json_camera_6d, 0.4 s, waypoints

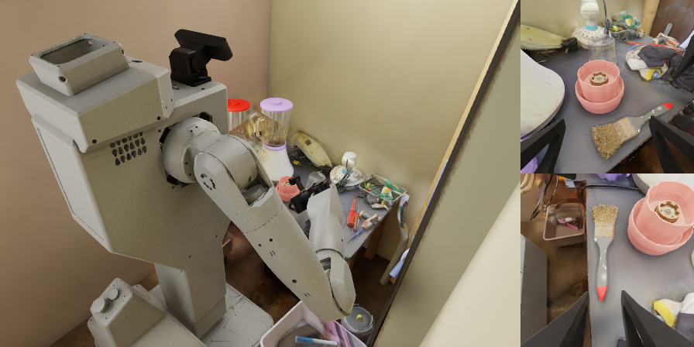R 139 130 1381, -44 30 85, 77 -36 53, 35. L 5 31 1463, 90 20 38, 21 55 -81, 89. Camera 964, 0 -83 -56
{"right": {"position": [0.139, 0.130, 1.381], "rotation": [-0.464, -0.883, 0.069, 0.769, -0.363, 0.526], "gripper": 0.035}, "left": {"position": [0.005, 0.031, 1.463], "rotation": [0.367, -0.810, -0.457, 0.215, 0.552, -0.806], "gripper": 0.089}}

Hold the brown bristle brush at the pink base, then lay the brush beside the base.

{"right": {"position": [0.154, 0.123, 1.359], "rotation": [-0.469, -0.881, 0.067, 0.767, -0.369, 0.525], "gripper": 0.036}, "left": {"position": [0.005, 0.031, 1.463], "rotation": [0.369, -0.810, -0.456, 0.214, 0.551, -0.806], "gripper": 0.090}}
